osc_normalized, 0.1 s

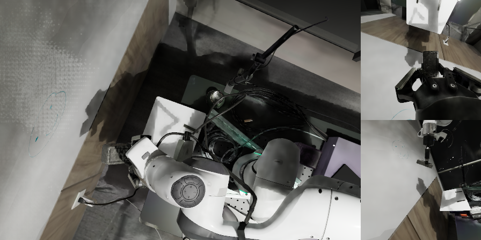R 411 77 437, 49 0 -87, -25 96 -15, 50. Camera 305 -14 1545, 1 -4 -100, -93 -37 0

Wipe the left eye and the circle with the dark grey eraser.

[0.016, 0.052, 0.139, 0.026, -0.096, -0.023, 0.79]
